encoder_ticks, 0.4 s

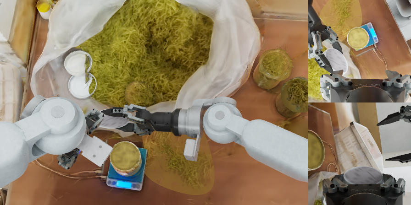R joints -144 -43 96 109 -7 27 6, 391 117 216, 1 97 -23, 14 23 96, 87. L joints 71 54 -66 -125 -56 23 64, 319 154 266, 11 0 -99, -89 45 -10, 101. Camera 133 -27 1250, 29 3 -96, 10 -100 0
406,1560,3138,3294,1967,2351,2116,87,2861,2662,1298,630,1416,2315,2771,101

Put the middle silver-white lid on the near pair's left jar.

428,1549,3104,3286,2572,2321,1867,80,2867,2701,1337,685,1347,2315,2809,101
